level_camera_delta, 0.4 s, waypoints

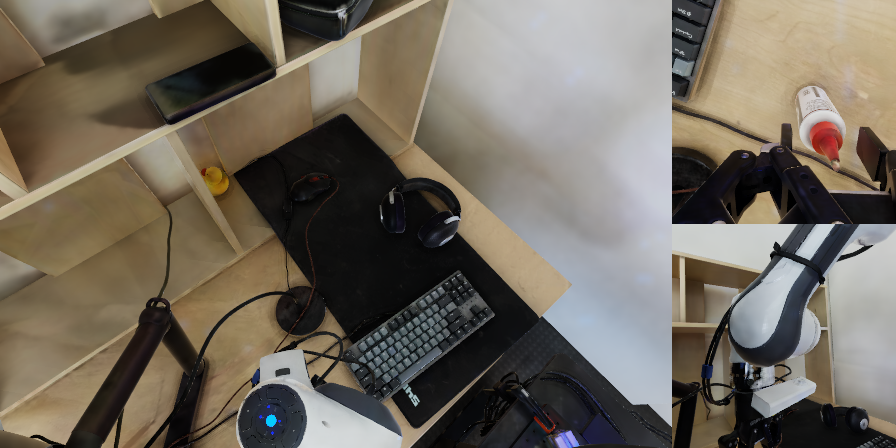R -56 745 -9, 1 100 0, -57 1 -82, 52. Camera 885, 1 89 46, 100 -1 0

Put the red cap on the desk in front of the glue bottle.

R492516499501500501501
